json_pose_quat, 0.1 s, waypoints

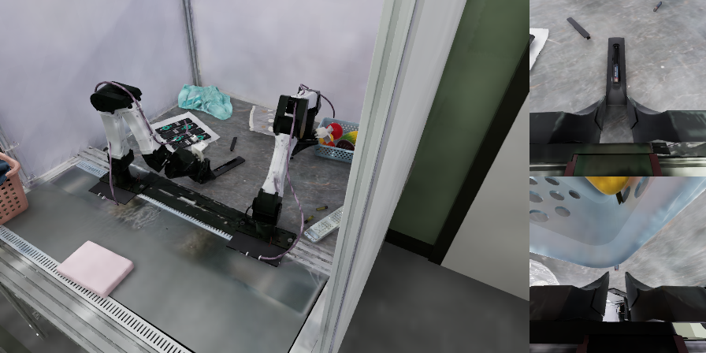R 432 -228 45, -5 7 -100, -83 -56 0, 30. L 177 28 20, 87 -32 -38, -35 -94 -1, 44. Camera -712 -644 902, 70 33 -64, 43 -90 0
{"right": {"position": [0.432, -0.228, 0.045], "rotation": [0.021, -0.883, 0.466, 0.040], "gripper": 0.030}, "left": {"position": [0.177, 0.028, 0.020], "rotation": [0.096, 0.816, -0.148, 0.550], "gripper": 0.044}}

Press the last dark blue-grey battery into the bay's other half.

{"right": {"position": [0.432, -0.229, 0.021], "rotation": [0.020, -0.883, 0.467, 0.037], "gripper": 0.031}, "left": {"position": [0.177, 0.027, 0.020], "rotation": [0.098, 0.819, -0.148, 0.545], "gripper": 0.000}}
